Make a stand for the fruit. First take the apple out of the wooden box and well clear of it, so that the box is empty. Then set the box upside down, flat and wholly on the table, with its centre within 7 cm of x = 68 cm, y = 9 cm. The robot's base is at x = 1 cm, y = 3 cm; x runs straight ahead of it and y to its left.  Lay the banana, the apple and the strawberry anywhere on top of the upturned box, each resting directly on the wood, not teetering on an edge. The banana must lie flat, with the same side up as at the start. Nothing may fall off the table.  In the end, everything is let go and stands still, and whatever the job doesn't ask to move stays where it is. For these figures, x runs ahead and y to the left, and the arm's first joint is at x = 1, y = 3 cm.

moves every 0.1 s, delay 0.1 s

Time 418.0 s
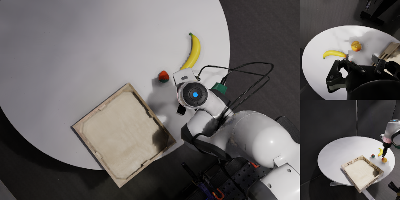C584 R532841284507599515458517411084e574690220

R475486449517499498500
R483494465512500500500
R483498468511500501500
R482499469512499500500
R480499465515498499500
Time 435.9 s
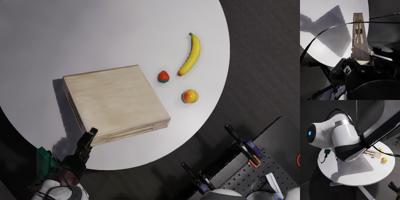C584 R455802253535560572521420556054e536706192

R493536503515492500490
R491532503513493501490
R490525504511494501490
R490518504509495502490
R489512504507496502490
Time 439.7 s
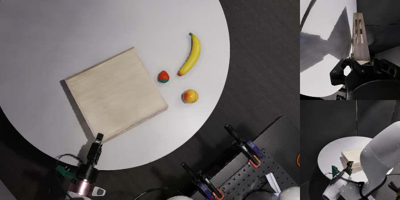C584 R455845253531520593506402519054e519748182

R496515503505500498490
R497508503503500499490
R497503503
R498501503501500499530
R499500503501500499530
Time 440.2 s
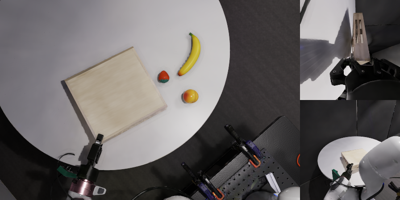C584 R454849253531516594505401515054e518756181

R500501503501500499530
R501505502499500499522
R501507500498500499514
R501507499498500499506
R500505499
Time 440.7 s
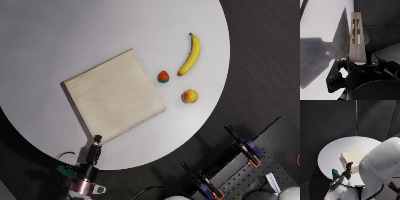C584 R454848254532513594505401512084e518757181

R499504500
R499503500
R499502500
R500503500
R501503500
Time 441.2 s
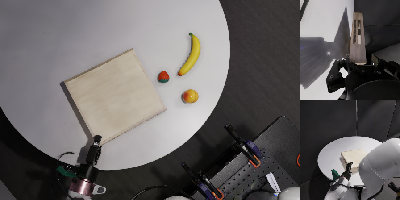C584 R453849253531514594504401513084e518757181

R501502500
R502502501496501501500
R502502502493501502500
R502503505486501504500
R504503507481501505500
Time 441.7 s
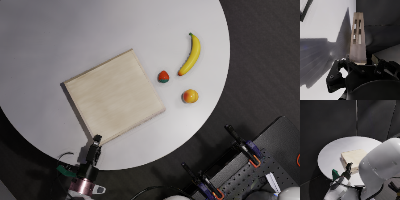C584 R453851254531519593506402518084e518755183

R507505507477501506500
R512507506476501507500
R513510499477501506500
R514512492480501505500
R512510483486501503500
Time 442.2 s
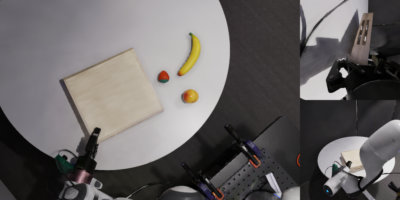C584 R451856257528544585515410542084e519746189

R509507476491500501500
R505503470494500500500
R503500469496500500500
R504497476
R504495480
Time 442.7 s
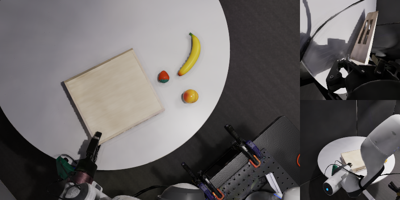C584 R450859250527551581516414549084e520743191

R504494483
R504493485
R504493485
R506494487
R506495487
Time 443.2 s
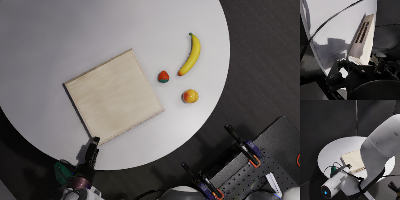C584 R449859247526552581516415550084e520743189

R506495487
R506496488
R506496490
R507496492
R508497494
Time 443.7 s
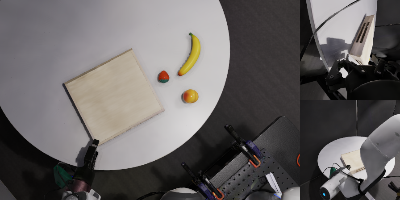C584 R448858244526552581516415550084e519743188

R508497494
R508497494
R507498495
R505498497
R503498499
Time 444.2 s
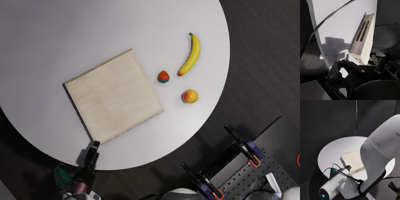C584 R449858243528551581515414549084e519743188

R503499500
R502500501
R503500501
R502501501
R502500500
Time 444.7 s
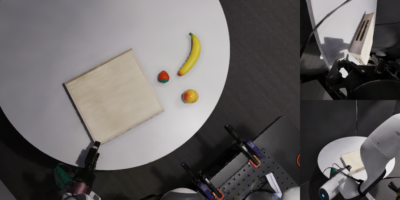C584 R450858243528552581516414549084e520742188

hold
hold
hold
hold
R498501500
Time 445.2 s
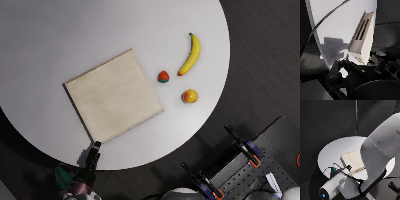C584 R451857243528552581516414549084e520741188

R498501500
R498496498
R497490496
R496476493500504503500
R496463491500508505500
R503453494500515508500
R509448497499519511500
R522458507499522512500
